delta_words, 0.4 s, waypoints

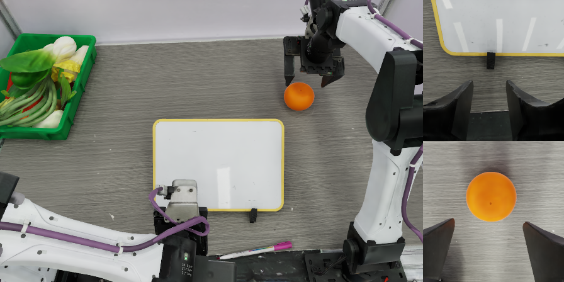R 244 616 587, -2 92 38, 100 3 0, 89. L -61 644 208, 1 56 83, 100 0 -1, 41. Camera 723, -1 84 54, 100 1 0

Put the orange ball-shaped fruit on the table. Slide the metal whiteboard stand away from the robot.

R down 13 away 1 tipnear 5 ccw 3 tipright 2 L left 1 up 11 away 4 tipaway 2 tipleft 1 close 1
